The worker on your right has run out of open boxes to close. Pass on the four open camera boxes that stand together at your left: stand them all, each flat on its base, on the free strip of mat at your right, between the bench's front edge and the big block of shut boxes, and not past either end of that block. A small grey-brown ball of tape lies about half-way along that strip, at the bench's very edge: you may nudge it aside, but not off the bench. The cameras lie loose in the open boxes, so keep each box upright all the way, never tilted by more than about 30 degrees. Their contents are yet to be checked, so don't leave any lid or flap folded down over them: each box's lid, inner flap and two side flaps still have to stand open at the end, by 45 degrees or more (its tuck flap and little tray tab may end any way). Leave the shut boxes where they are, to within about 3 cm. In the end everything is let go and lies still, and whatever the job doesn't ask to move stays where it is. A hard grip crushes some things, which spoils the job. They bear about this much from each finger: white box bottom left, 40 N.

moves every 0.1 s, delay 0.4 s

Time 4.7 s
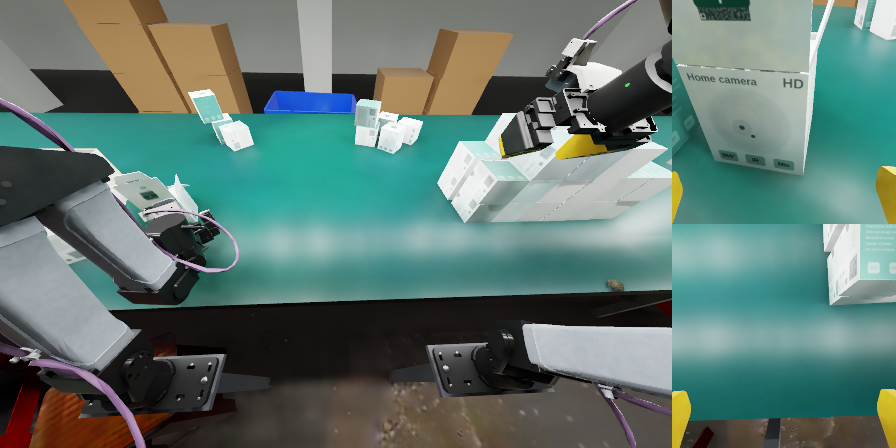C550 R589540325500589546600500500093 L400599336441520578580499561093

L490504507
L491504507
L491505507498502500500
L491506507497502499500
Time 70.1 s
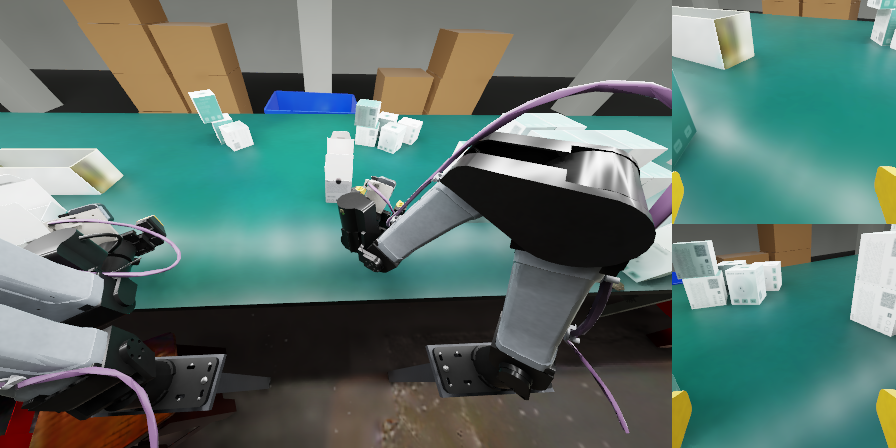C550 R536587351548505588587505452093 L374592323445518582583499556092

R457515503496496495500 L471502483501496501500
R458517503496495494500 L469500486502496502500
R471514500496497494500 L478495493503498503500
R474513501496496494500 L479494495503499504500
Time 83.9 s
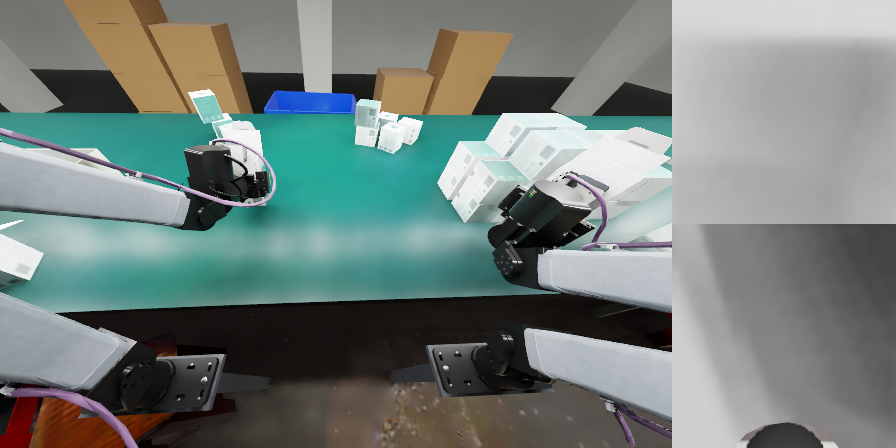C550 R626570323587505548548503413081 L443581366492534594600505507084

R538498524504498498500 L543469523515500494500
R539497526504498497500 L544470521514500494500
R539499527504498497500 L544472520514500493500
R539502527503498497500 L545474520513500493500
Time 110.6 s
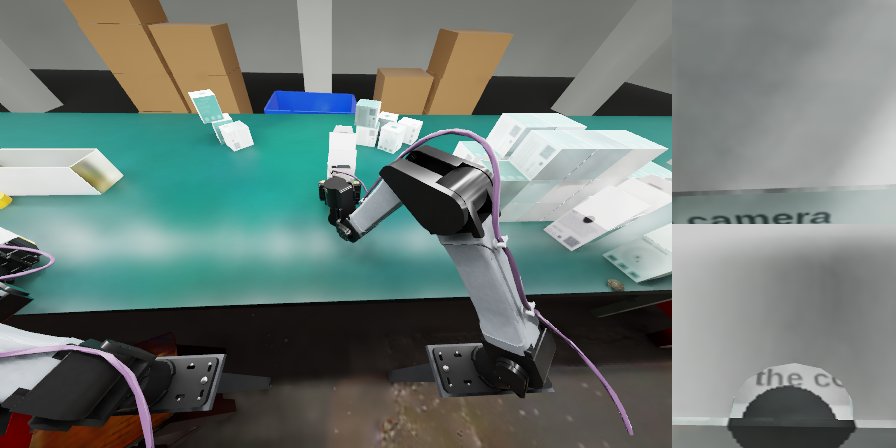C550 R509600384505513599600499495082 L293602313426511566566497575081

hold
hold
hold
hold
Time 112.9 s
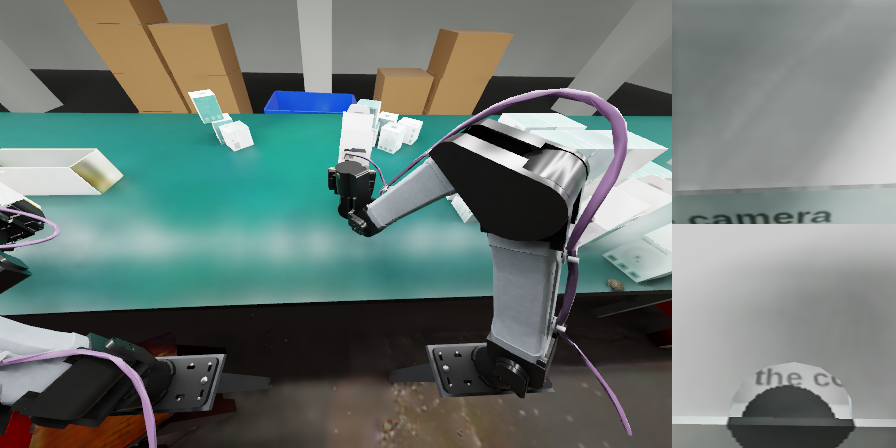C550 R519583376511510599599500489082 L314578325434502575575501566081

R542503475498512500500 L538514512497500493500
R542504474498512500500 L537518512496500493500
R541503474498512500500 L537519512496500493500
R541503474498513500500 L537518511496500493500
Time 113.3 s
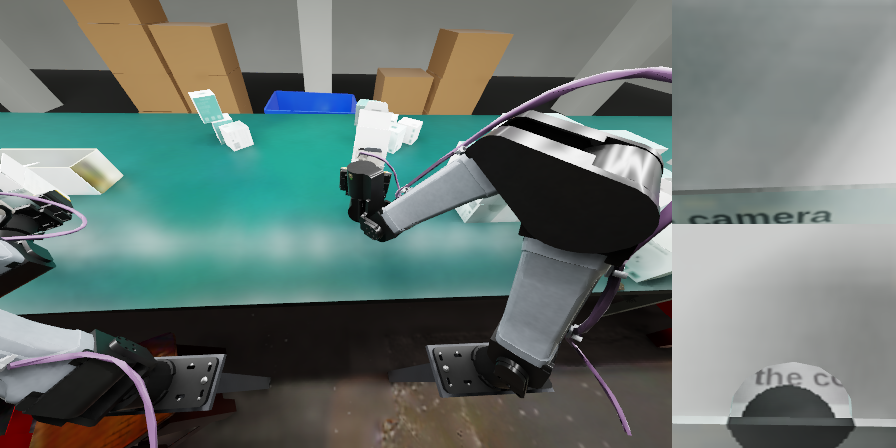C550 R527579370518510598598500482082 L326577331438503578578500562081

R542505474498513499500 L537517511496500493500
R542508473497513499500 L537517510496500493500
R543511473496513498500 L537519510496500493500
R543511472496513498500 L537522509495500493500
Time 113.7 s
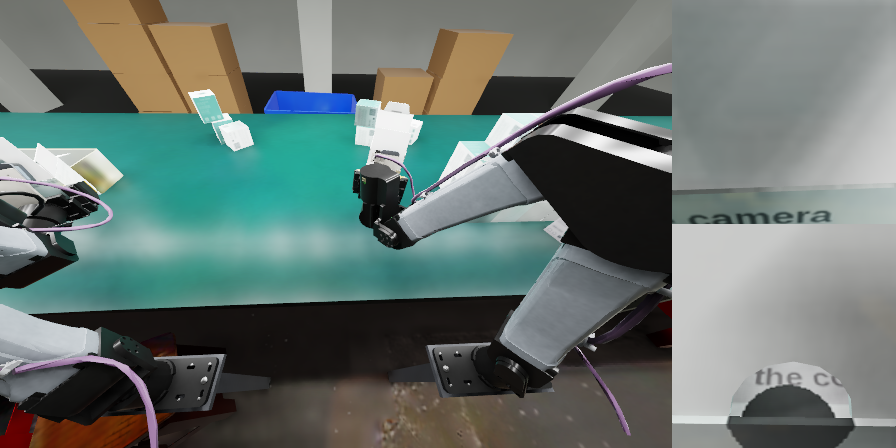C550 R538577363528510596596501472082 L341574339443503582582501557081

R543511472496513498500 L537524509495499493500
R543513472496513498500 L536522509495499493500
R542514472495513497500 L536521508495499493500
R542515472495513497500 L535519507495500493500
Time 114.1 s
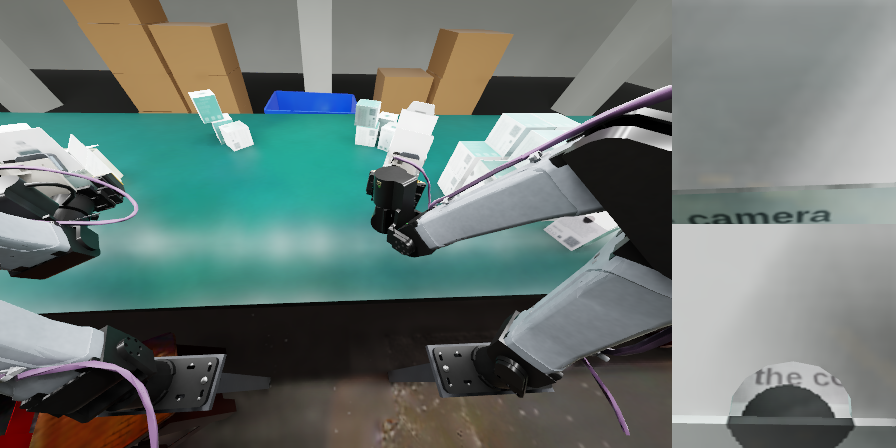C550 R548575356537509593593502463082 L354572345449502586586501551081

R542516471495513497500 L535521506495499493500
R542516471494513497500 L535524507494499493500
R542517471494513496500 L536527506493499493500
R542517471494513496500 L535526506493500494500
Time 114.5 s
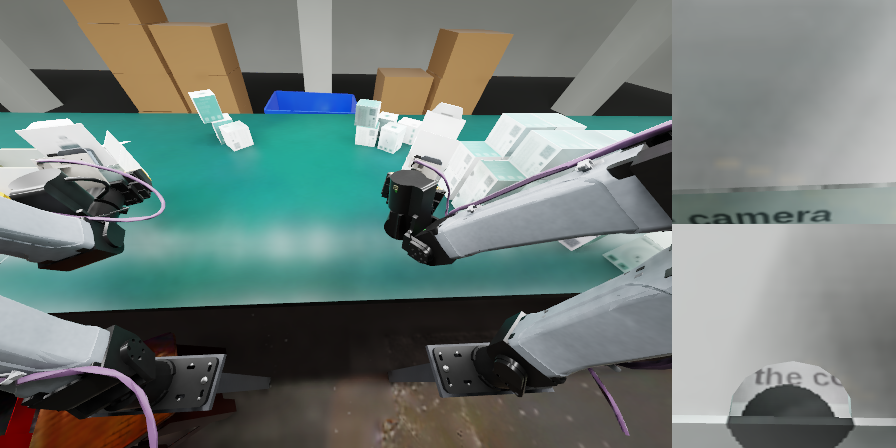C550 R558574350546509588589504454082 L368572351454502589589501546081

R542518470493513496500 L535525505493500494500
R542518470493513496500 L534525505493499495500
R542518471493513496500 L535525505493499495500
R542519471493513496500 L535525505493499495500
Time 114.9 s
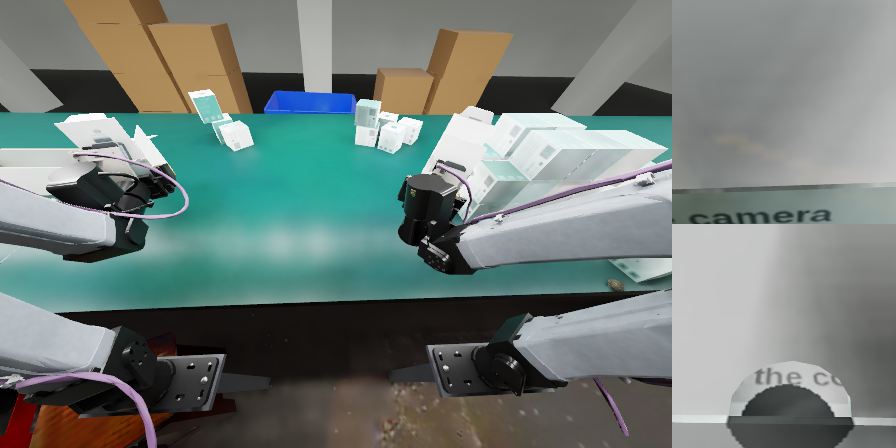C550 R568573344555508583583506445082 L382571357461502592592501539081

R541521472492513496500 L534525505493499495500
R541520472492513496500 L533525506492499496500
R540519473492513496500 L532525507492499496500
R540520473491513496500 L533525509492500496500
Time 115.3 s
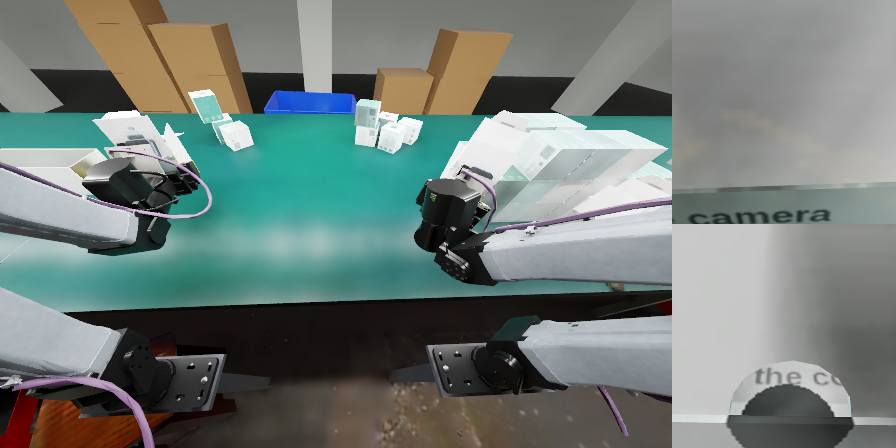C550 R579572337563508577577507436082 L397571361467502594594501533081

R540520474491513497500 L533524512493500497500
R540520475490513497500 L534525513493500497500
R539521476490512497500 L534528513492499497500
R537522478490511497500 L535530512491499498500
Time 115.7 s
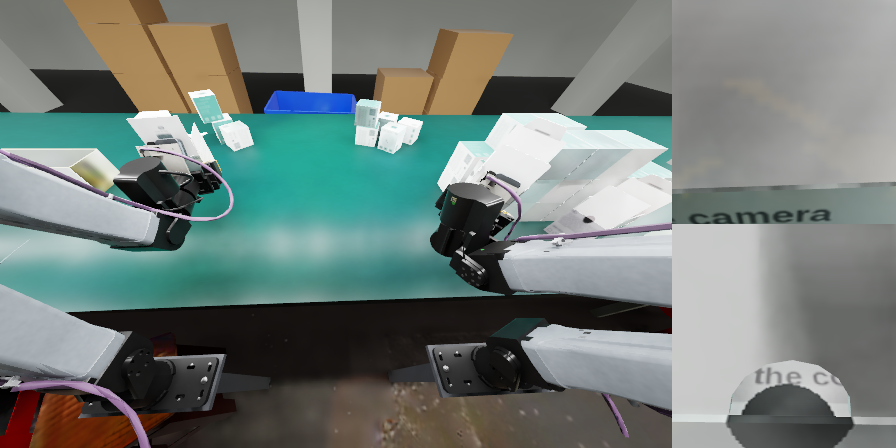C550 R591573332572508569569508428082 L411571363473502596596500527081

R535523480489510498500 L535530512491499498500
R533519483491508499500 L535531512491500499500
R533517485493507500500 L535532512491500499500
R532517486493507500500 L535534511491500499500
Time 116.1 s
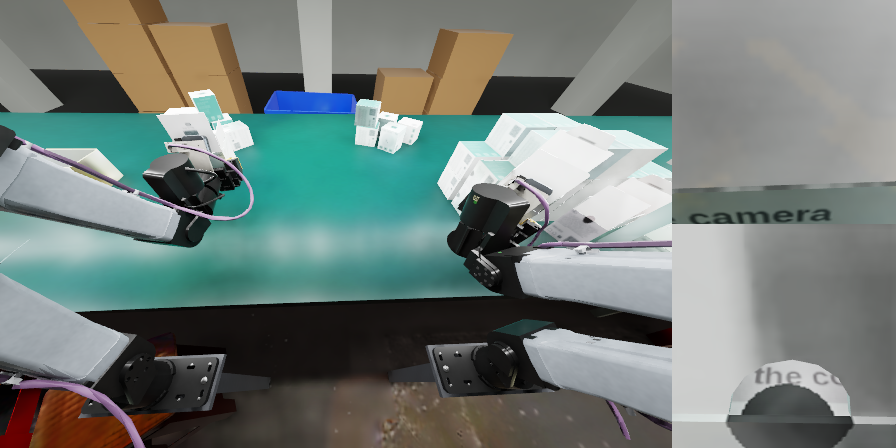C550 R603573326582508557556508418082 L425570366479501598598499521081

R532517487494507500500 L536534511491499500500
R531518489494506500500 L537534511491500500500
R532521490494506501500 L537535510490500500500
R531521491494506501500 L537536510490500501500
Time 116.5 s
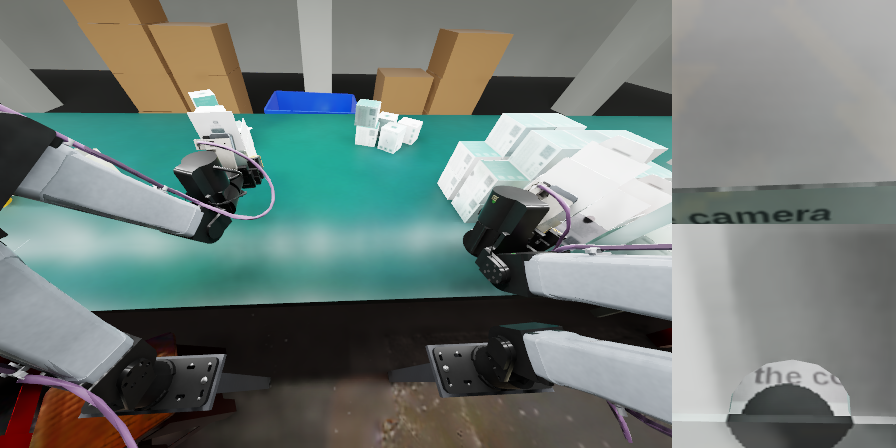C550 R614574321588509546546504411082 L437570369485501599599499515081

R531520492495506501500 L537537510490500501500
R531518494496505501500 L538539509490500502500
R531515496497505501500 L538541509490500502500
R532512498499505501500 L538542508490500502500
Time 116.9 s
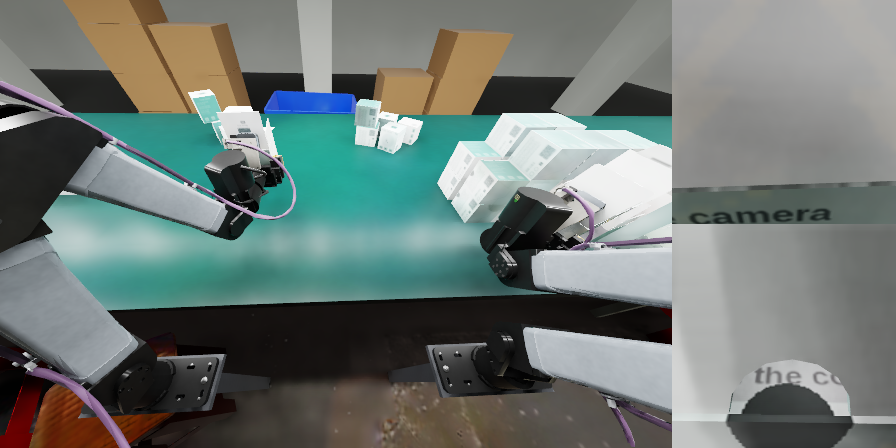C550 R627576316594509533533503406082 L453571372491501600600498509081

R532510500500505500500 L538542508490500502500
R533512500501505500500 L538543508490500503500
R532514499500505501500 L538544508490500503500
R531514500500505501500 L538546508490500503500
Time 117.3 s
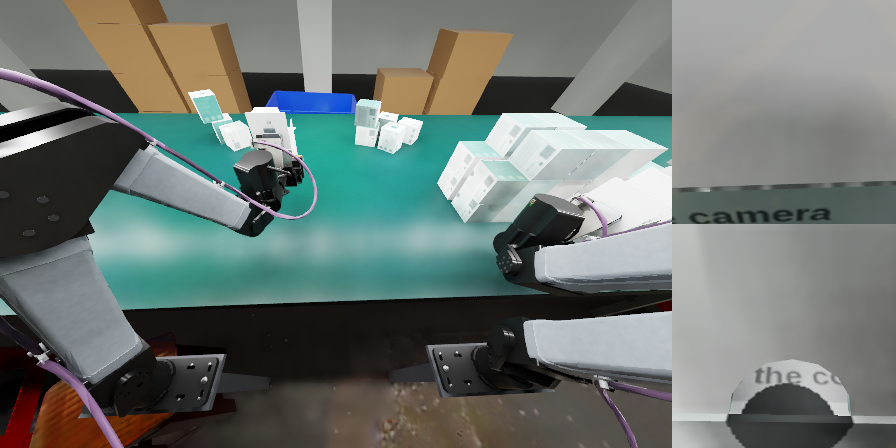C550 R638581312597512522522499403082 L468572375497501600600498503081

R528515500501504500500 L538548507490500504500
R526517501500503500500 L538550507490500504500
R522520500500502501500 L535551506490500504500
R520518501500502501500 L533552506490499505500
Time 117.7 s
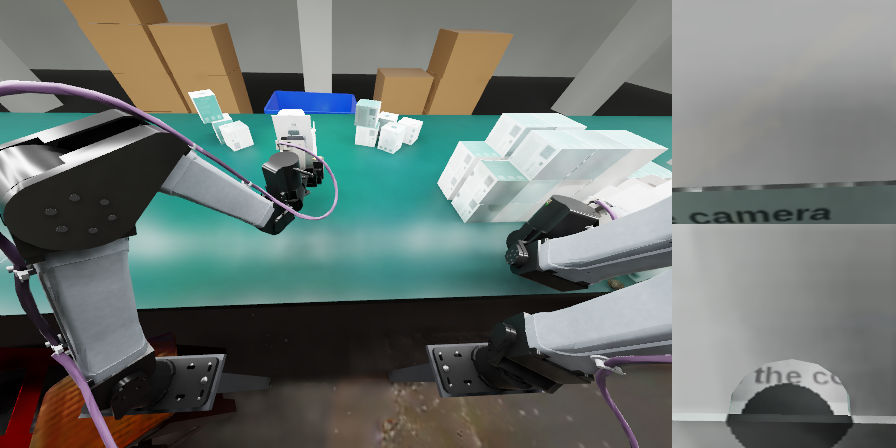C550 R649583310598512512513499401082 L482574377502500600600497498081

R517518502 L528553505491499505500
R515520503500501500500 L525554505491498505500
R512522502 L520556504491498505500
R509522502 L516556504491497505500
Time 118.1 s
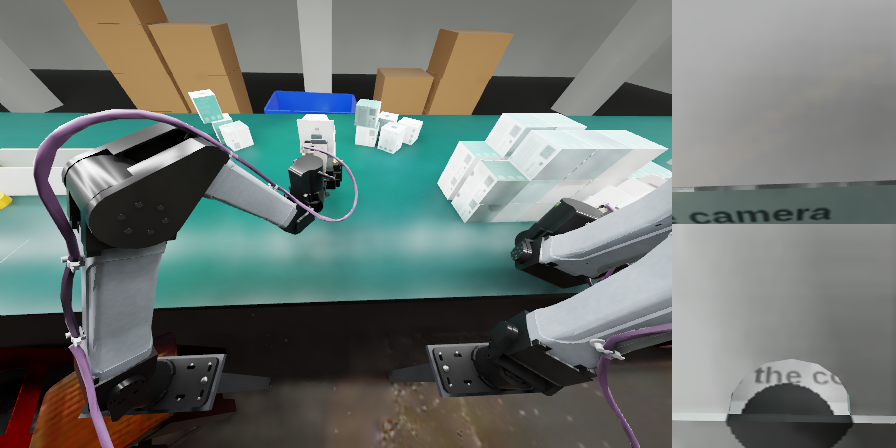C550 R658587309599512506506499400082 L496577379508501600600497492081

R507520501 L511556503491497505500
R505519501 L508556502491497505500
R503516502 L503551501491497505500
R502515502 L502549500492496505500
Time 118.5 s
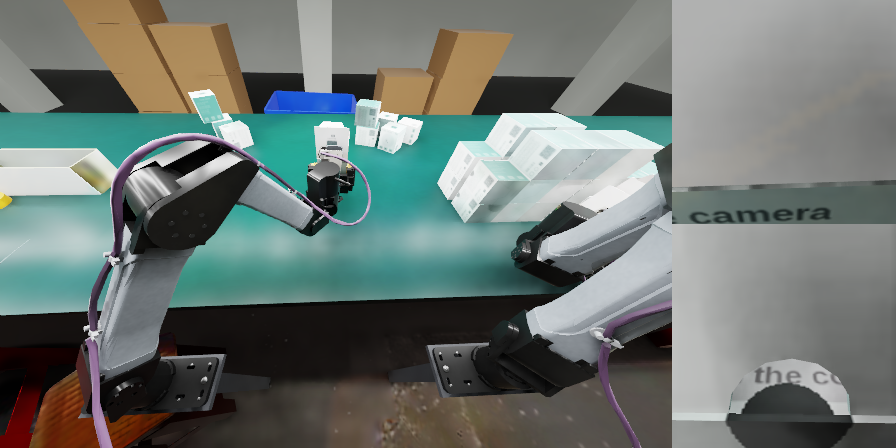C550 R663591310599512503503499400082 L505582380510501599599497490081

R502515501 L501547500492496504500
R501515500 L501546500492496504500
R501517500 L500547499492497504500
R500517500 L499547499493497504500
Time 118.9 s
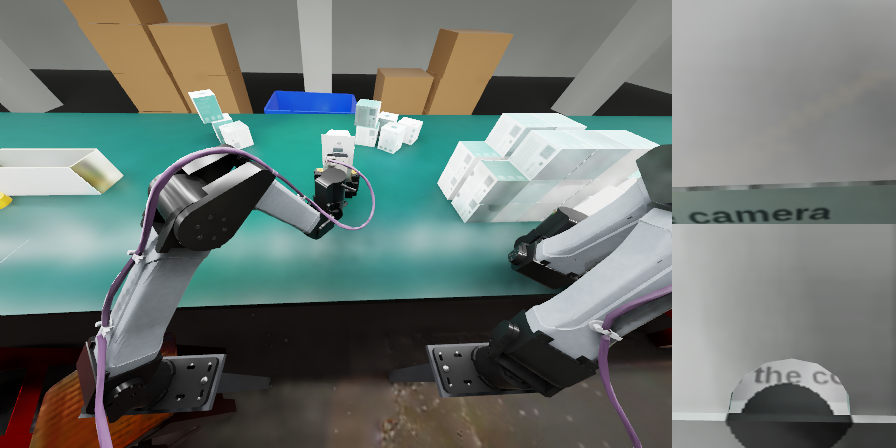C550 R664595310599512503503500400082 L508587381511502599599498489081

R500516500 L499546499493497503500
R500516499 L499545499493497503500
R500516499 L499542499494497502500
R500515499 L499537499495497502500
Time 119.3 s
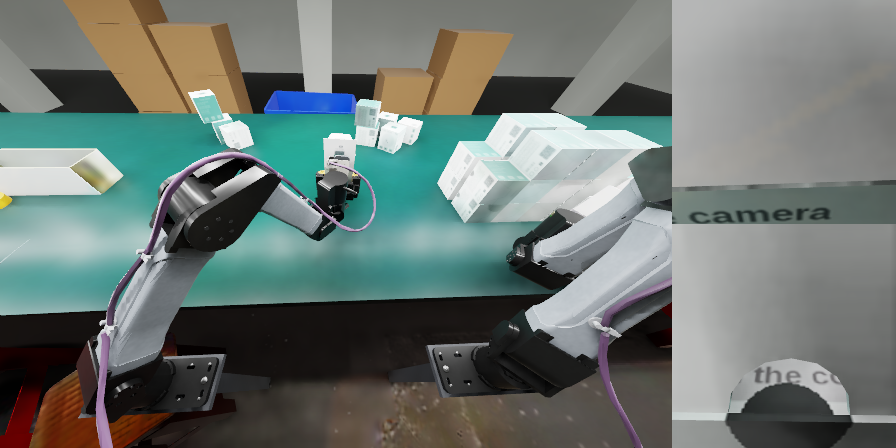C550 R665596310599511503502500400082 L509589382511503599599498489081

R499514499 L499535498495497502500
R499512498 L498534498495497502500
R499512498 L498532498495497502500
R499512498 L498532498495497502500
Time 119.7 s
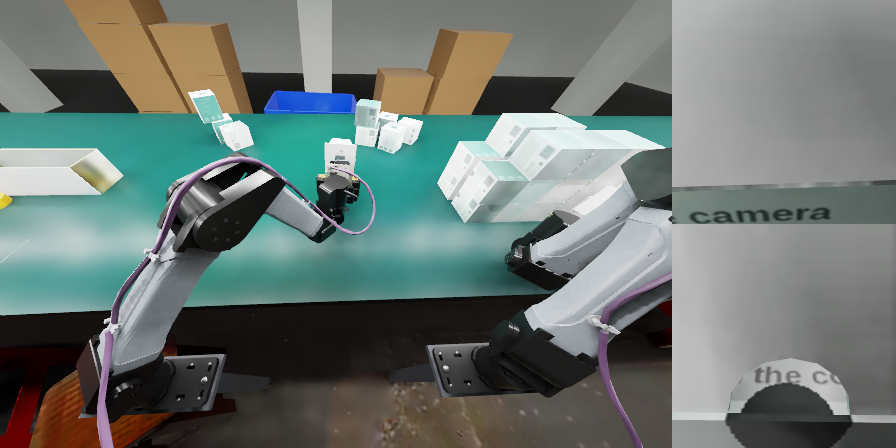C550 R665597311599511502502501400082 L509593382511505599599499489081

R499512498 L498532498495497502500
R498511499 L498530497495497502500
R498507499 L497522498496497501500
R498504499 L498511499498498500500
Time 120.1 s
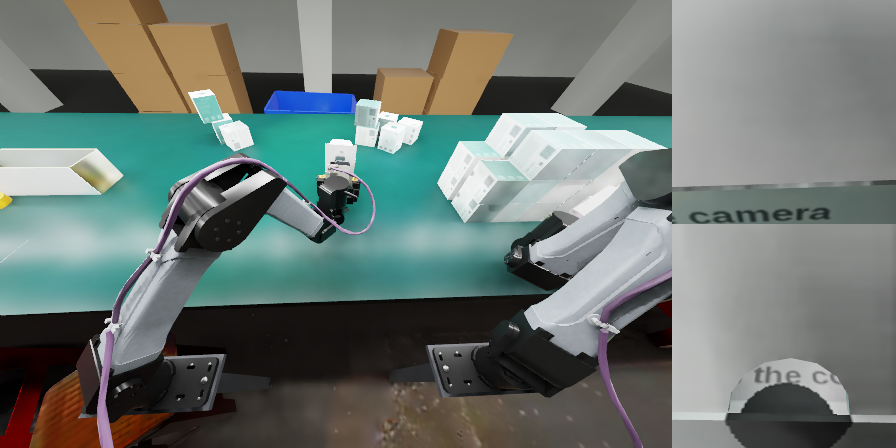C550 R665598311599511502502501400082 L509594382511505599599500489081

R498502498 L498502501
R498502498
R498503497
R498503497
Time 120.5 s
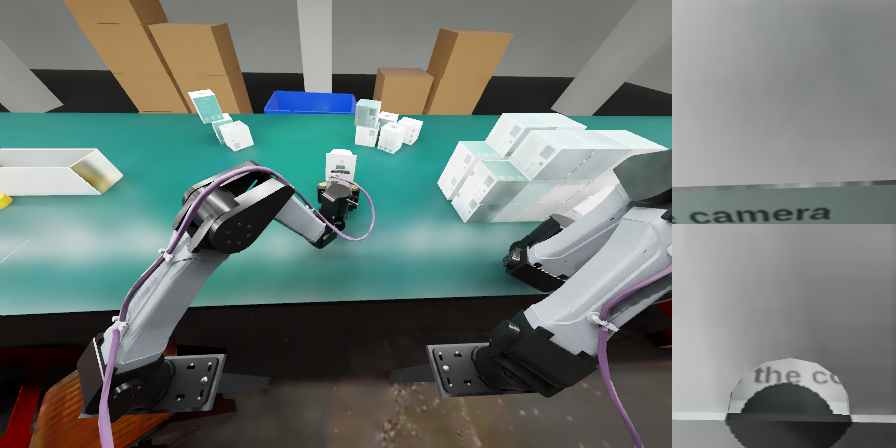C550 R665600311599512504504500400082 L509602381509508599600500491081

R499503498 L500502500
R500502499
hold
hold
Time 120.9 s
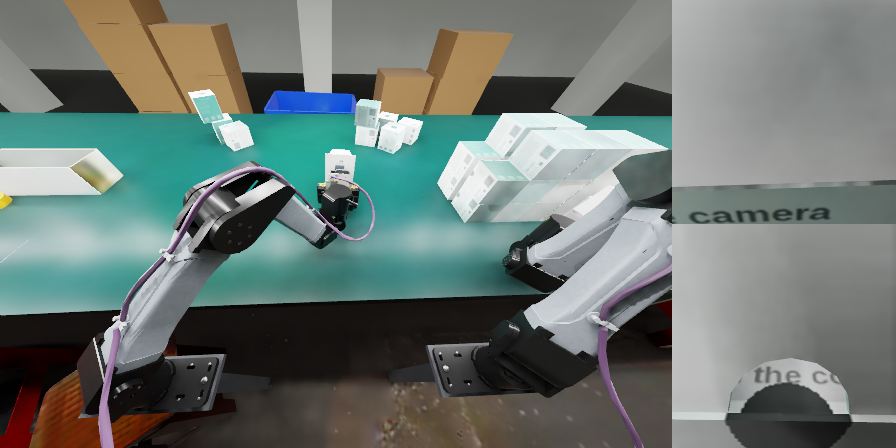C550 R665600311599512504504500400082 L509602381508508599600500492081

hold
hold
hold
hold
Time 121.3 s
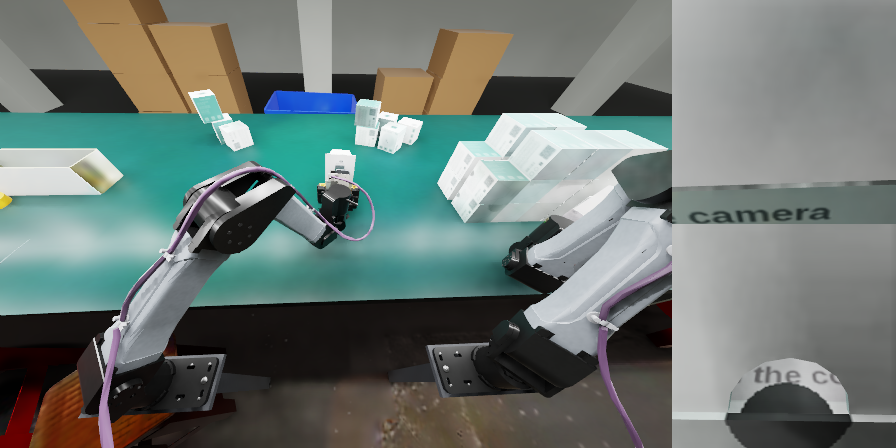C550 R665601310599512504504499400082 L509602381508508599600500492081

hold
R500500500500501500514 L500500500500500501514
R500500500500501500512 L500500500500500501512
R500500500500501500508 L500500500500500501508
R499502500 L498503499
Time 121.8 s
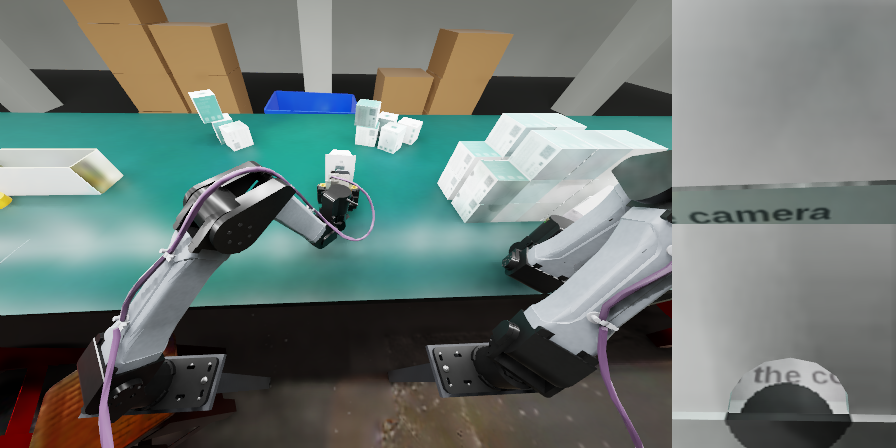C550 R665601310599512504504499400082 L509602381508509599600500492081

R499504500 L498506498
R499504500 L498506498
R496504499 L497506496
R493504498 L497506494
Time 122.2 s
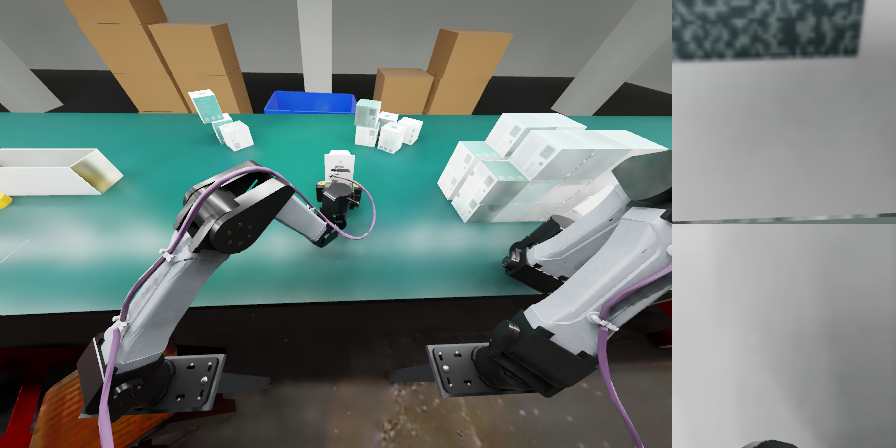C550 R665600310599511504504501400093 L510600382508507599600499492092

R486503496498501502500 L497506491
R478503495498501502500 L496505487
R474502494 L497503484
R474496493 L499498483
R475490493 L499492481
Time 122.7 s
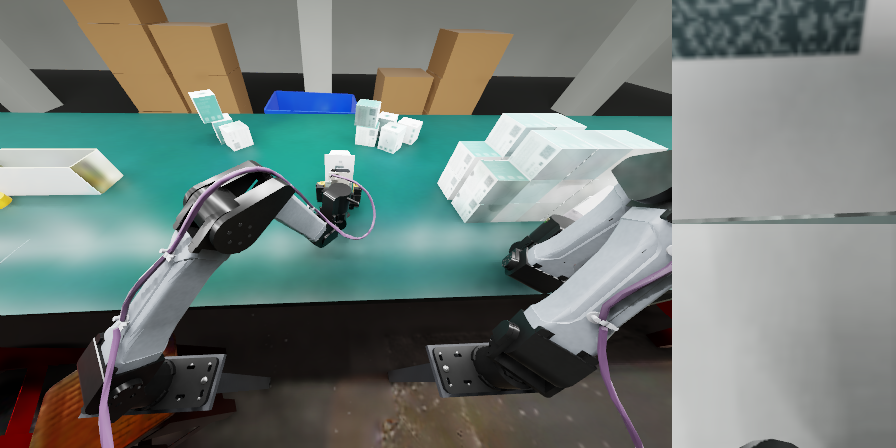C550 R665600310599511504504501400093 L509601381508508599600499492092

R474486493503503499500 L499486481
R470483495502502499500 L499482480502500498500
R465482496501501500500 L499480480502500497500
R462483501500498500500 L498480479502500497500
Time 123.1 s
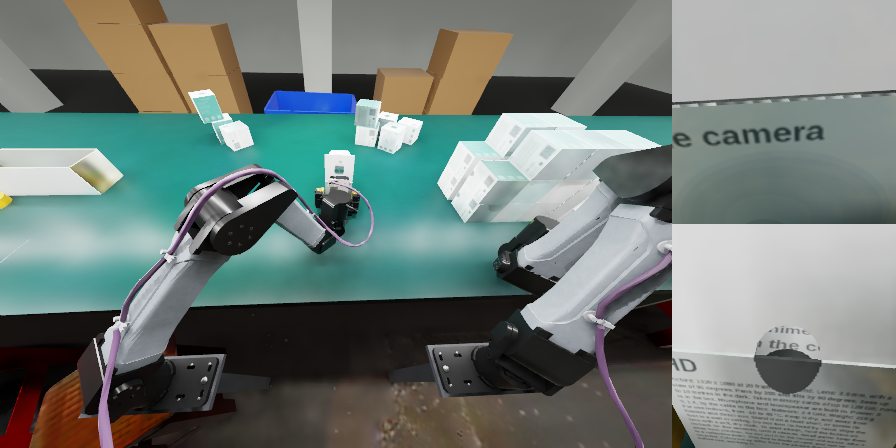C550 R658602311599513505506497400093 L508605378507511599600502492092

R461485505499497500500 L498481478
R461491507497496500500 L496479477
R461494508496496500500 L494477476
R461495507495495499500 L487475477500500498500
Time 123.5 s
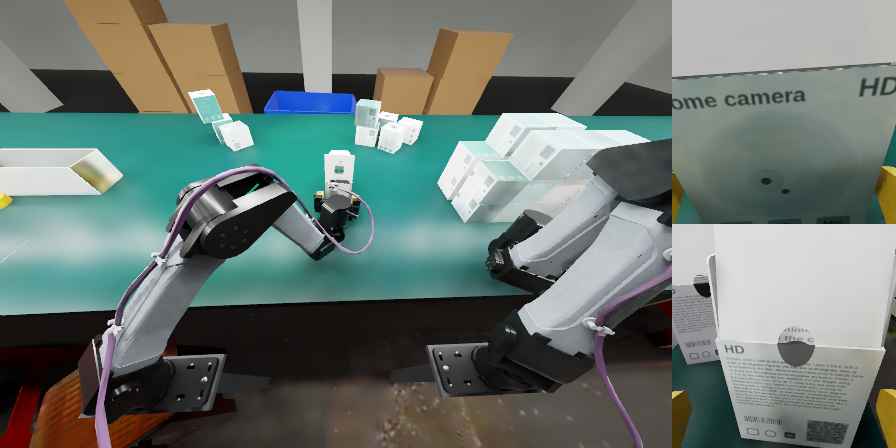C550 R650597312599511507507500400093 L508604373508511599600502492092

R462494507496495499500 L482474479
R463494507496495499500 L477475481499500497500
R463494508496494498500 L474478482498500497500
R463495509496494498500 L472482484497501497500
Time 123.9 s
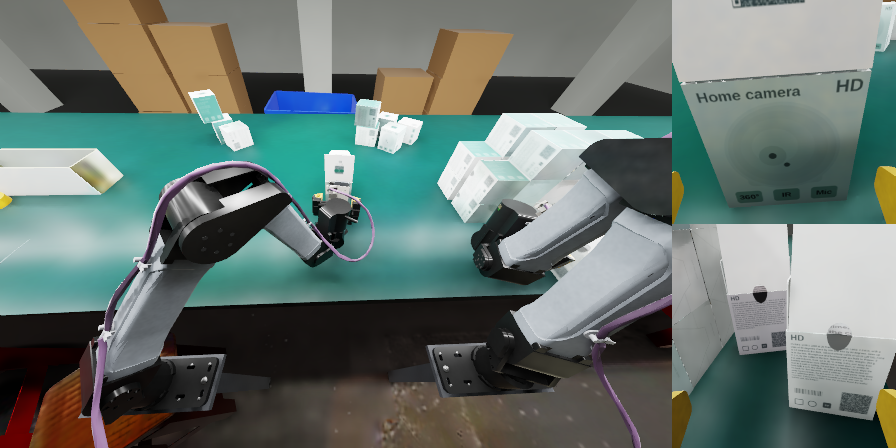C550 R635590319598508518518503402093 L507601365508511599600503491092

R463495511497494498500 L471485485497501498500
R463494512497494498500 L470489487496502498500
R463492514499494498500 L469492487495502499500
R462493513499493498500 L470494487494503499500
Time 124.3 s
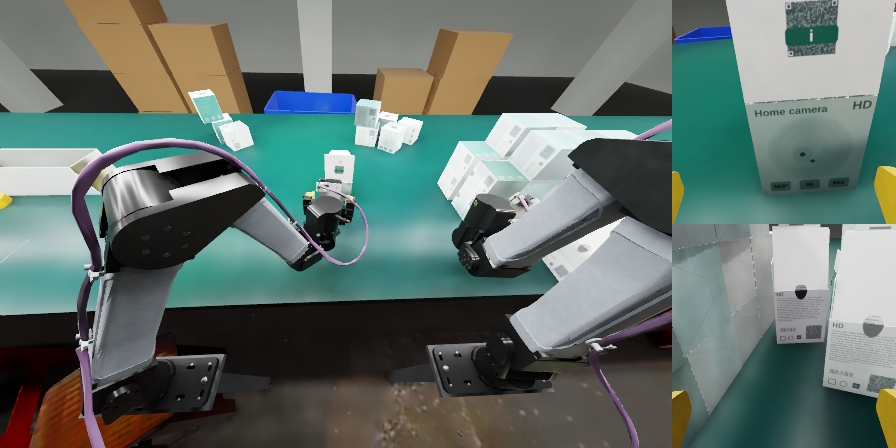C550 R622588325595507529529502404093 L501594359508511599600502491092

R462494512499493498500 L471495487494504500500
R462496512498493498500 L471498487493504501500
R462497512498493498500 L471501488492504501500
R461499512497493498500 L471503487492504501500
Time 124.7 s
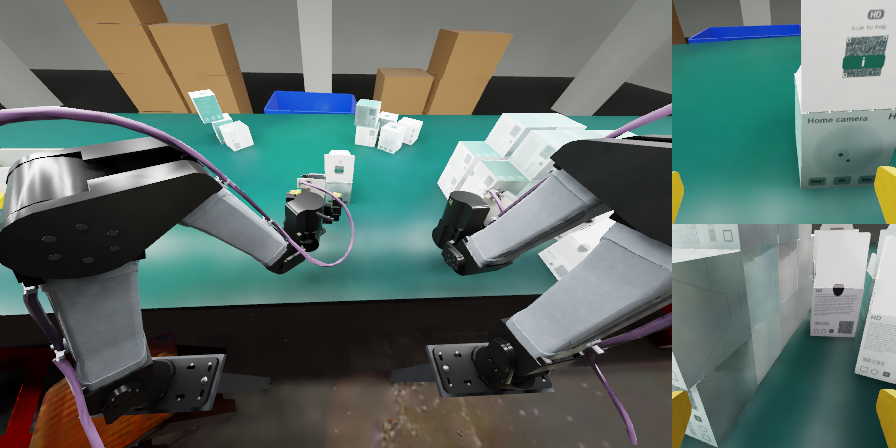C550 R609586332592505540540501408093 L491588356507512599600501493092

R461502511496493497500 L471505487492504501500
R460505510496493497500 L470506487492503502500
R460507510495493496500 L471507487492503502500
R460506509495493496500 L470507487492503502500
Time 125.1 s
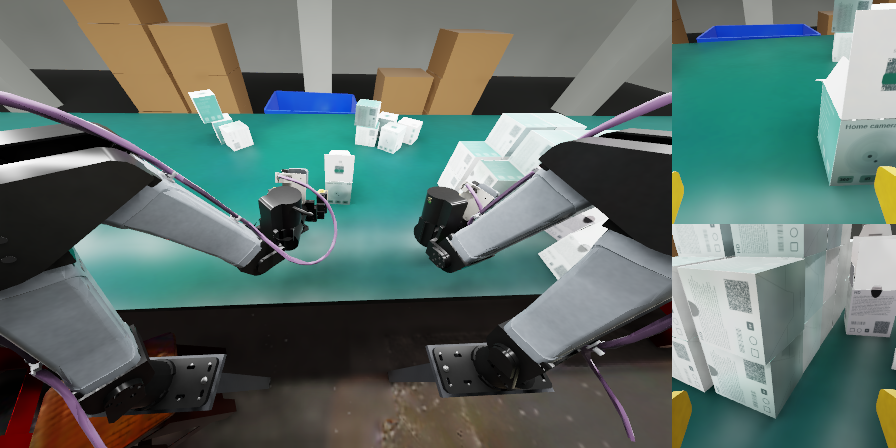C550 R597584337587504549549503413093 L482584353507513599600500493092

R460505509495493496500 L470508487492503501500
R460506508495493496500 L470509486491503502500
R459507508495492496500 L471510486491504502500
R459509508495492496500 L472511485491504502500
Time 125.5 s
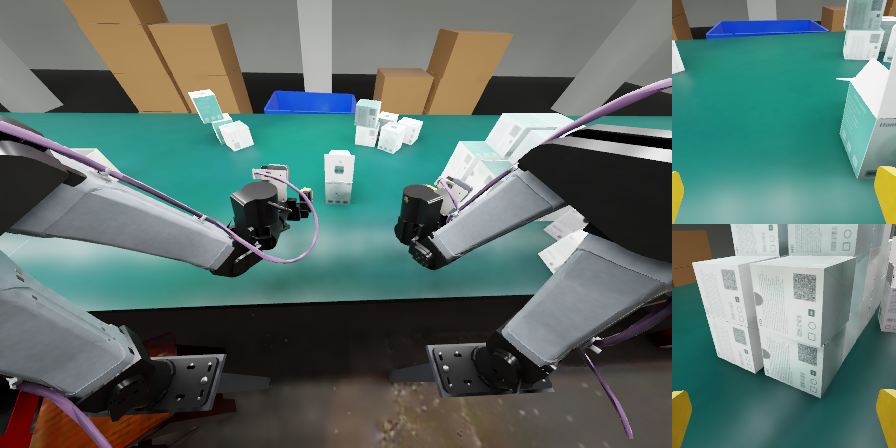C550 R581583342580503560560505420093 L471581351507516598600499493092

R459509507495492496500 L472512485492503502500
R458509507495492496500 L472514484492503502500
R458509506495492495500 L473514484492503502500
R458510506495492495500 L472513484492503503500
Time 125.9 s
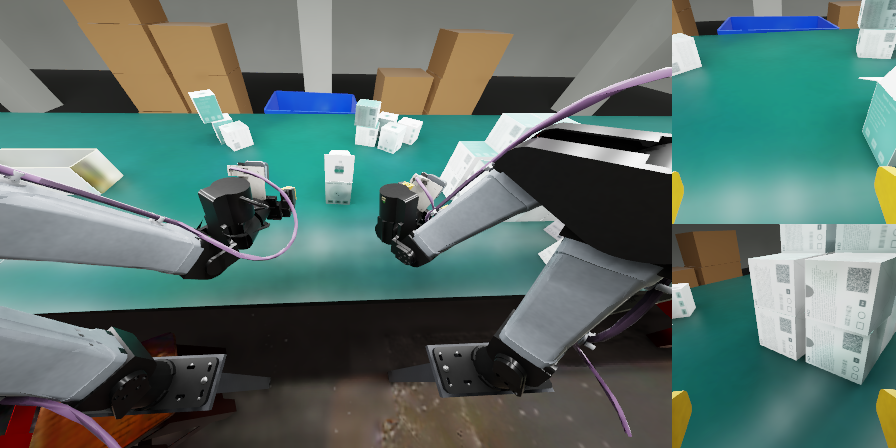C550 R567583347573503569568505427093 L460579349505518598600498495092

R458511505495492495500 L473513484492503503500
R457511505495492495500 L474514483492503503500
R456512505494492495500 L474516483492502503500
R456515505494491494500 L475517482492502503500
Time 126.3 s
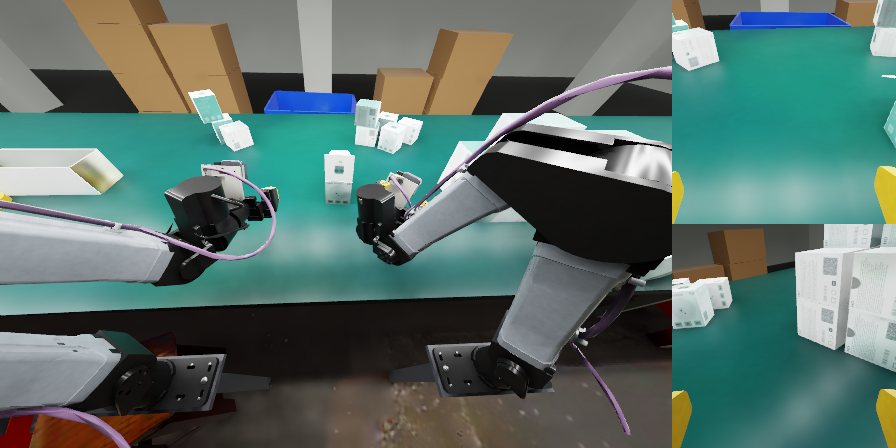C550 R553583350565503576576506435093 L450578346503520598600497497092

R456517505494491494500 L475517482492502502500
R456520505494491494500 L476517483492502502500
R454519505494490494500 L477517483492501502500
R454519506493489495500 L483518484492502502500
